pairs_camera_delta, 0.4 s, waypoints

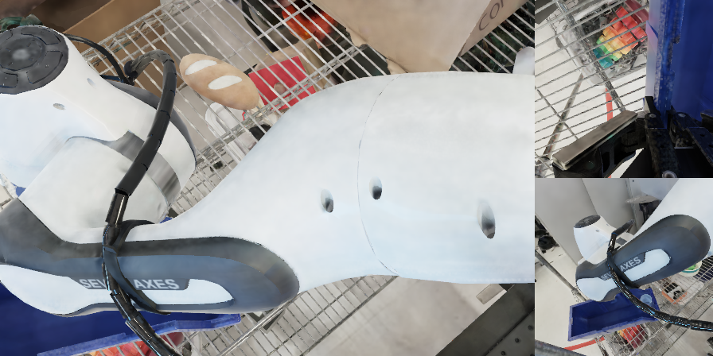R -232 76 765, -15 48 87, 25 87 -43, 9. Camera 864, 0 -44 -90

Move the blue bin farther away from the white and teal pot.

position x=-9 y=+7 z=+18 rotation rx=+0.4 ry=+0.2 rz=-0.9 grip=-9
